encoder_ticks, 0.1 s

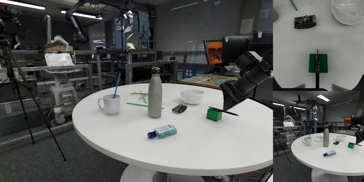R joints -11 89 51 -12 -10 -11, 365 -50 78, 65 5 -76, 6 -100 0, 57. Camera 95 621 315, 81 -53 -26, -54 -84 -1
1923,3063,2630,1906,1938,1921,57

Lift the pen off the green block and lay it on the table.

1934,3101,2629,1948,1946,1931,58
